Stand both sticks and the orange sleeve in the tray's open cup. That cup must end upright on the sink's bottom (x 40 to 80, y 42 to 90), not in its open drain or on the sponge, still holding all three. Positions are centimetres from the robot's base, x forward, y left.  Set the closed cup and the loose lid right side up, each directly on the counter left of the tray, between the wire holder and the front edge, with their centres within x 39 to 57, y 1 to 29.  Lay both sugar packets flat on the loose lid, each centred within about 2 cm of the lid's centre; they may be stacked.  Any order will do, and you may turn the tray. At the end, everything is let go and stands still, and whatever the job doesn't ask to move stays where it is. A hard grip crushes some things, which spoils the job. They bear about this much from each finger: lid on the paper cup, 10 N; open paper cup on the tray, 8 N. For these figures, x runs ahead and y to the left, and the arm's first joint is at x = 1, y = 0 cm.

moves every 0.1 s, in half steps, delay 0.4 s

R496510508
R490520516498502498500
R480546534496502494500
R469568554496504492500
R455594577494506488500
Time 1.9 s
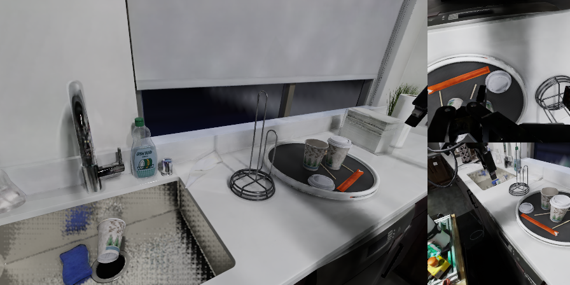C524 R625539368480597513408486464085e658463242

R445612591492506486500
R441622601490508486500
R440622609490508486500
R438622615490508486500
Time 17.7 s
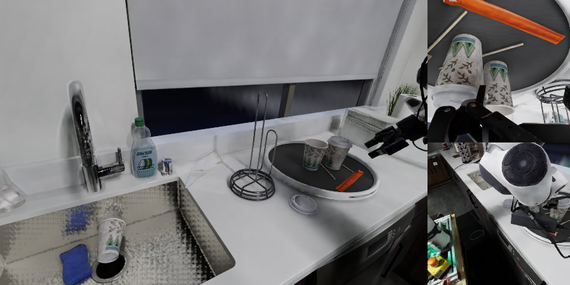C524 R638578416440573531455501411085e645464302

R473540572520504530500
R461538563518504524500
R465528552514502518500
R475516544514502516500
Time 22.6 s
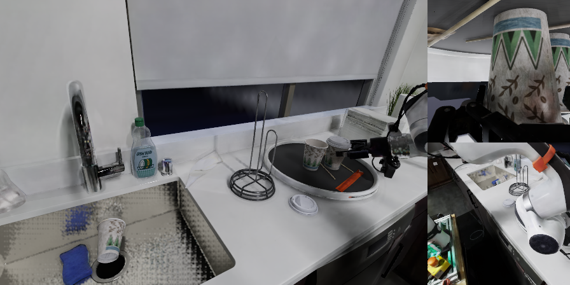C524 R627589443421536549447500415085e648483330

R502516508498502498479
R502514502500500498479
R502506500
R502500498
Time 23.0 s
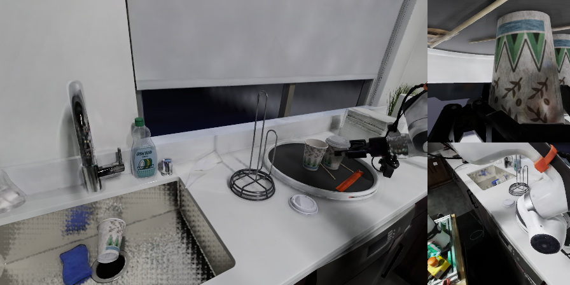C524 R627590445422537550446500416077e648484330

R502486498
R502472498
R504458490
R506442480
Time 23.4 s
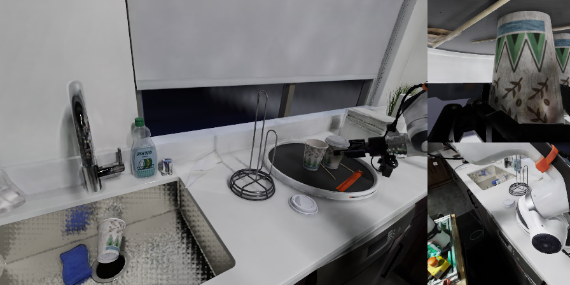C524 R627590446422537550446500416077e648484331

R508438470
R509438460
R509452458
R507464458
R503474462
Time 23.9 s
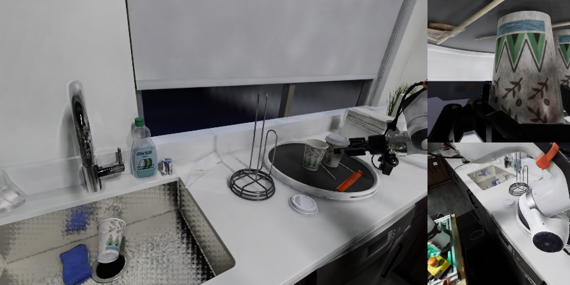C524 R628588447422537551445501416077e648483330

R501478464
R502478466
R502476468
R504476472
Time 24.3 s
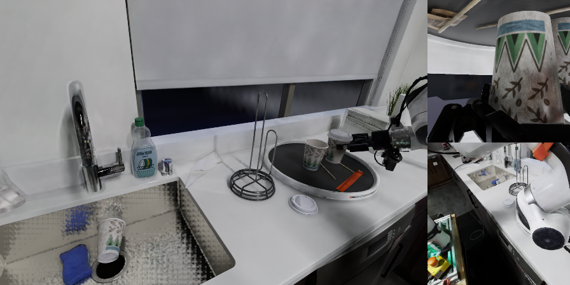C524 R628584446422537551445501416077e648481328

R502480480
R500488488
R498496494
hold
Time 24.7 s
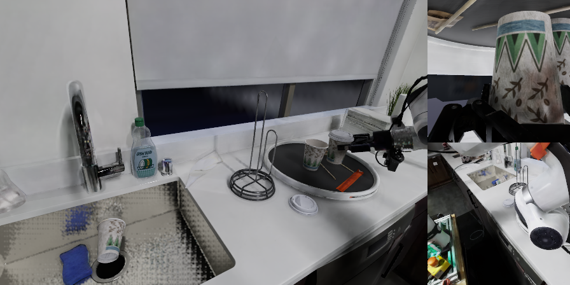C524 R629583444422538550446501416077e648480326

R498504504
R498504504
R498502506
R498502506
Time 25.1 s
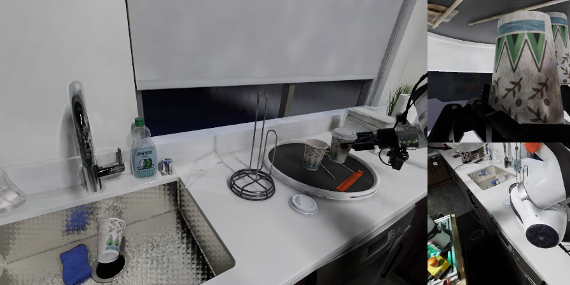C524 R629580441422538550446501416077e648477324

R500502506
R500504506
R500504506
R502504506
R502504506
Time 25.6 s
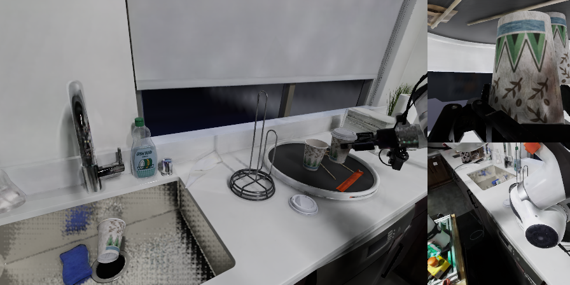C524 R629580441422538550446500416077e648477324

R502502508
R502502506
R502500504
hold
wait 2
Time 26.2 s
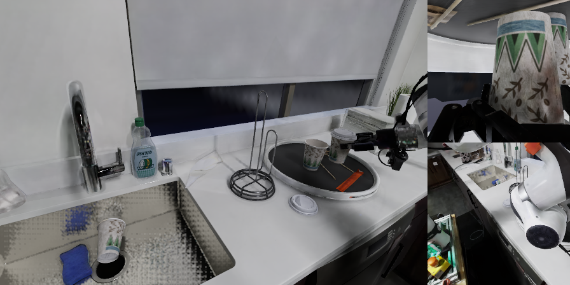C524 R629581442422537550446500416077e648478324

hold
R498498484
R498498470500498500490
R497494434500494500490
R495490398500490500490
R488482360500486500490
R480472332502484500490
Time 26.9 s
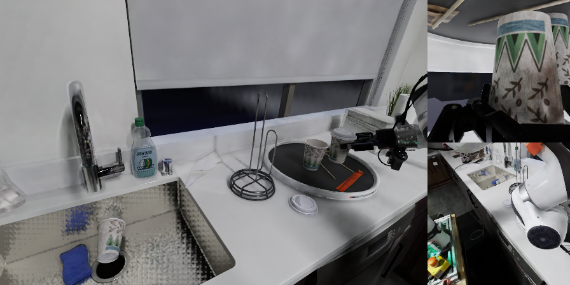C524 R629581442422537550446500416077e648478324

R456468325504482500490
R436468327504480500490
R404472337504476500490
R382476348504474498490
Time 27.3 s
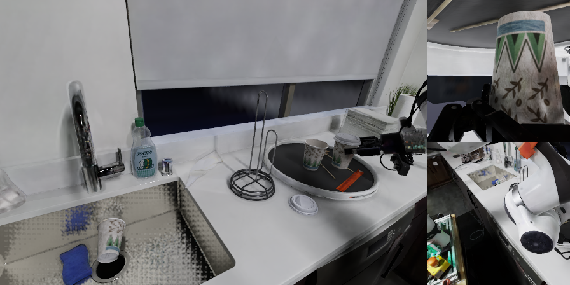C524 R628582431419538544452498413077e649475321

R364482356504472498490
R358486362506470496490
R358494368506470496490
R362500376506472494490
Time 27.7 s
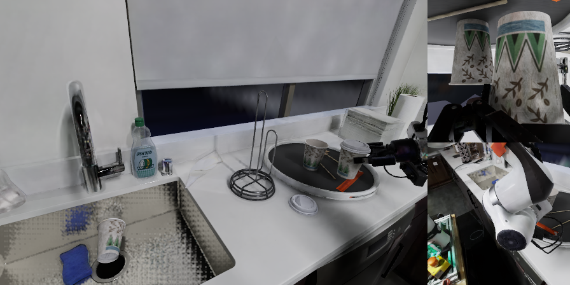C524 R620580410414537535462497408077e648468311

R362510386506472494490
R363520394506472492490
R361528404506472492490
R361534412506472494490
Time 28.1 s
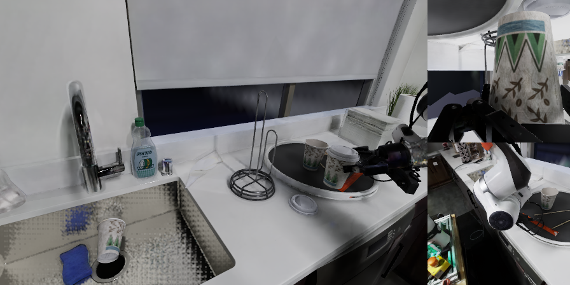C524 R598579392408535520478497403077e644464304

R363540420506474494490
R367548426506474494490
R385554440506478494490
R401556455508482496490
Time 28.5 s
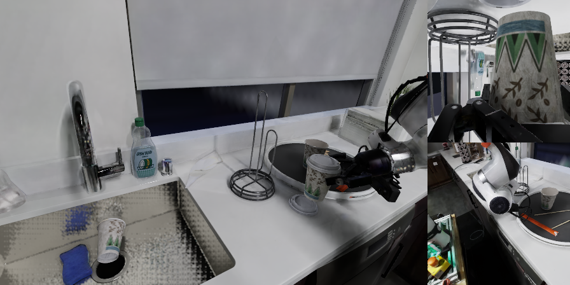C524 R576581377406535503495497400077e639463302

R432556477508490496490
R454556491506496496490
R474554500506500496490
R484550504506502496490
